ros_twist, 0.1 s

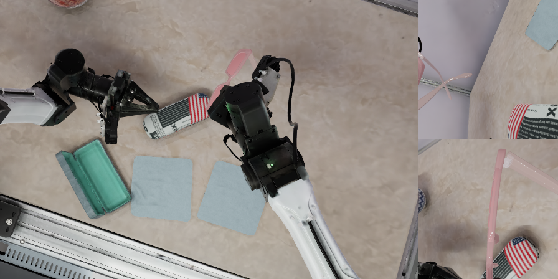R 382 -58 215, 54 45 -71, -7 -82 -57, 4. L 327 85 105, 1 -100 -9, -39 8 -92, 0. Camera 165 -94 1125, 13 4 -99, 31 -95 0

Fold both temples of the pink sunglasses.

right_twist: {linear: {x: -0.036, y: 0.065, z: 0.009}, angular: {x: 1.03, y: -0.04, z: 0.10}}
right_gripper: {position: 0.000}
left_twist: {linear: {x: -0.001, y: 0.002, z: 0.006}, angular: {x: -0.24, y: -0.81, z: 0.00}}
left_gripper: {position: 0.000}
